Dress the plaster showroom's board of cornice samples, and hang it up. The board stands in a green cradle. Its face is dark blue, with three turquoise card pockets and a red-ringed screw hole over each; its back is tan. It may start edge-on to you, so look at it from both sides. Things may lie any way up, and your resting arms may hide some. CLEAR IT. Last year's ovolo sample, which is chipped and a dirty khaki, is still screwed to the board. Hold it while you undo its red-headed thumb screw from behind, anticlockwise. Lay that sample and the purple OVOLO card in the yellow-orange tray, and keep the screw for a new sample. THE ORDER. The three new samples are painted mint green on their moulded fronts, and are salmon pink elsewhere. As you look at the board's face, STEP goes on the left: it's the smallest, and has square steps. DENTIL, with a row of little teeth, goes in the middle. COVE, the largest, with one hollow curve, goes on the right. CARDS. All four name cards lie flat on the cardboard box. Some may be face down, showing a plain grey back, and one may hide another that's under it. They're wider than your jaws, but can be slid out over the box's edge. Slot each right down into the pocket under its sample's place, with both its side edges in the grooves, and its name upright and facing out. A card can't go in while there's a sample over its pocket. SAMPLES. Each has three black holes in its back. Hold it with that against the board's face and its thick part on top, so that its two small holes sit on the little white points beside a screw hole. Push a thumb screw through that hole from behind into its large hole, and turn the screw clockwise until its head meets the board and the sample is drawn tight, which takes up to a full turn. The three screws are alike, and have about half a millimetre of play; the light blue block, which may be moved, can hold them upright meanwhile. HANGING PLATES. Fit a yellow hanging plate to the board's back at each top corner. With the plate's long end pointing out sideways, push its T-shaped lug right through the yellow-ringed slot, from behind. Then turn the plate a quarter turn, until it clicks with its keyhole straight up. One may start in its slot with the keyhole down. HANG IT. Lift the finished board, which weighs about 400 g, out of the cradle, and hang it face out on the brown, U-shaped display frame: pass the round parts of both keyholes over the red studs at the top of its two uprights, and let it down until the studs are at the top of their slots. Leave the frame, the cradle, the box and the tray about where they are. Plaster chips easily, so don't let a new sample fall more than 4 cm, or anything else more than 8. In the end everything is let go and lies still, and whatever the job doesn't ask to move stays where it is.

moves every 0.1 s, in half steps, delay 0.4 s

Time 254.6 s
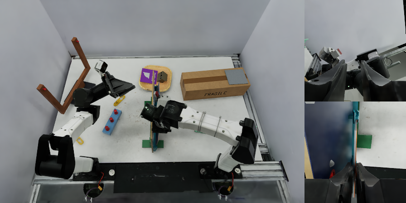C559 R501700334490591539599512498003 L476651363590474535486407466024

R502512498
R500510498
R500510498
R500510498
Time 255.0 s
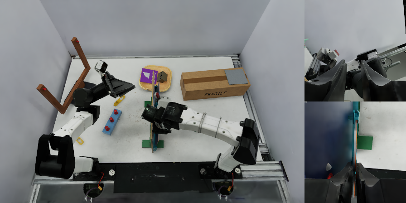C559 R501702334488591539599514498003 L476651363590474535486407466024

R500510498
R500508498
hold
hold
hold
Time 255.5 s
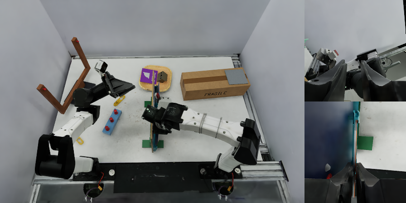C559 R501702334488591540599514498003 L476651363590474535486407466024

hold
hold
R502498498500500500514
R502498498500500500510
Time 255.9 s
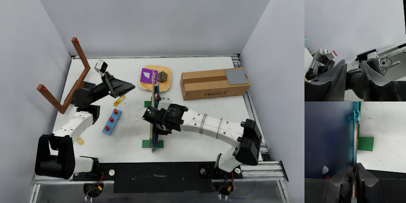C559 R501703334487591540599515498003 L476651363590474535486407466024

R502498498500502500509
R511502498
R513504498
R511504498
R511504498
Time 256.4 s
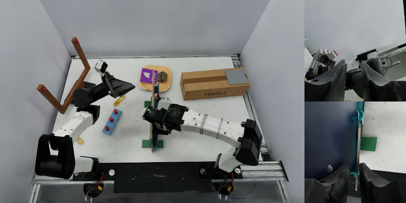C559 R499703334484590540598518498013 L476651363590474535486407466024

R511504498
R511504498
R510504500
R508504500
R504502501
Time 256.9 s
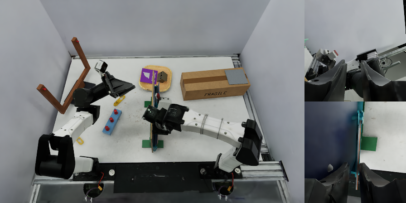C559 R500703334484590540598518498013 L476651363590474535486407466024

R504502501
hold
hold
hold
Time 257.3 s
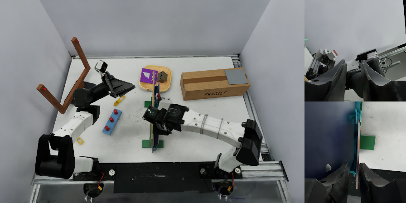C559 R500703333486591539599517497013 L476651363590474535486407466024

R519484498499498496500
R536466495498498491500
R533444498501494496500
R519420508505490505500
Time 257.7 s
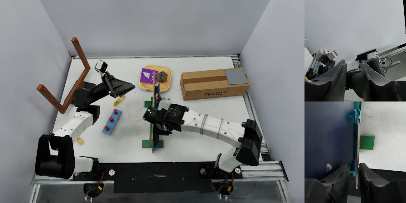C559 R501703333486591540599516497013 L476651363590474535486407466024

R527428530509486508532
R542448545509482506532
R582474571508484500523
R608490582509482498500
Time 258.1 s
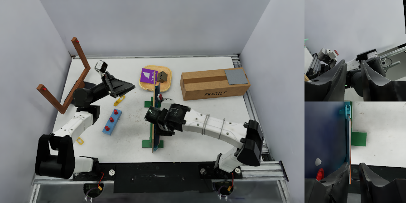C559 R505701332490592538599512498013 L476651363590474535486407466024

R621502589509482496500
R617500592511478498500
R608496596512476500500
R605498602514476501500
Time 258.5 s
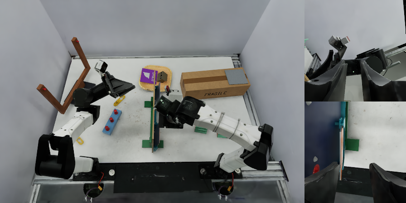C559 R514693339487589543599514501045 L476651363590474535486407466024

R606498606514476501500
R606498606516474501500
R607494610518474501500
R607498612518476499500
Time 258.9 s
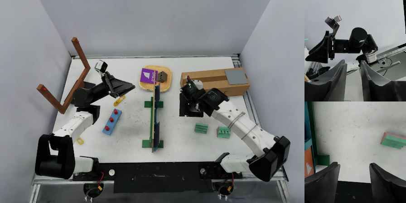C559 R537694353492588546600509499045 L476651363590474535486407466024

R608502616516476499500
R609496621520476500500
R612482629524478501500
R614470636531478500500
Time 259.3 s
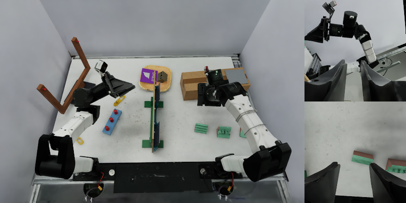C559 R559695367495587550600506499045 L476651363590474535486407466024

R616466636531478500500
R621470633529480497500
R623474632527482497500
R626476630527484497500
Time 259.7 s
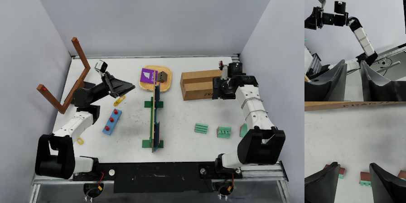C559 R580700379498587549600503499045 L476651363590474535486407466024

R610476617527486499500
R594474604527488499500
R553472573522488500500
R527470552520488500500
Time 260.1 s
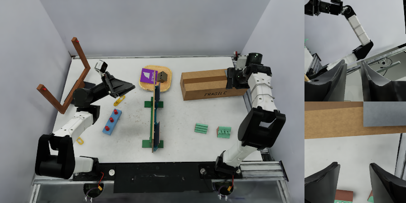C559 R601700395499585553600501500045 L476651363590474535486407466024

R503470537518486501500
R500472533518488503500
R500472533518488503500
R500472533518490503500
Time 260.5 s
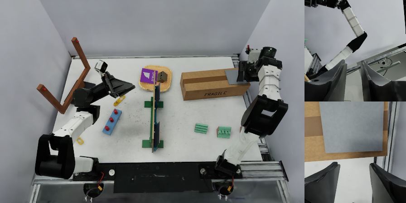C559 R616701405501583556600499499045 L476651363590474535486407466024

R500476531516490503500
R501484525512494502500
R501496515506496501500
R501504504
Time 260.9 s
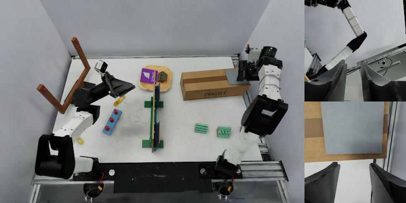C559 R615700406499582558600499502045 L476651363590474535486407466024

R502504498
R503502496
R503502496
R501502496
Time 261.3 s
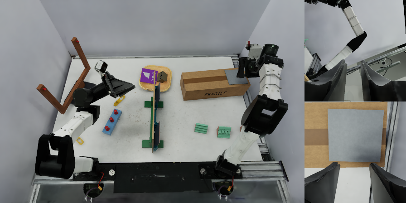C559 R615697410496578563600500506045 L476651363590474535486407466024

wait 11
R500508520502502500491
R500514543504502501491
R499522569506502501493
R496526593508502502500
R490518594510502500500
R485508599515500499500
